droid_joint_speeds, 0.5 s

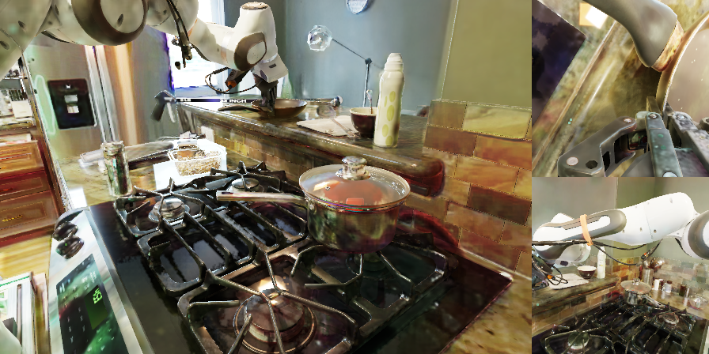R joints 18 43 5 -67 10 140 68, 801 349 197, 39 33 -86, 69 51 51, 5. Camera 179 -530 377, 52 77 -36, 83 -56 -2

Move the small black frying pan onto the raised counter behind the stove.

[0.00, 0.00, -0.01, 0.00, 0.01, 0.00, 0.00, 1.00]
